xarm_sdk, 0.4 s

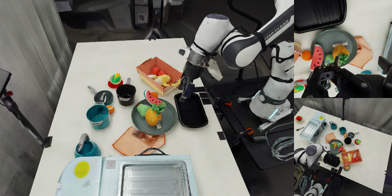R 533 -15 241, 30 10 -95, 31 93 20, 89. Camera 813 492 843, -16 -65 -74, -97 24 0
arm.set_servo_cartesian([532.9, -15.4, 240.9, 168.2, 14.0, 158.4])
arm.set_gripper_position(850)

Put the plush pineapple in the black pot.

arm.set_servo_cartesian([569.2, -51.2, 216.1, 168.6, 17.9, 158.1])
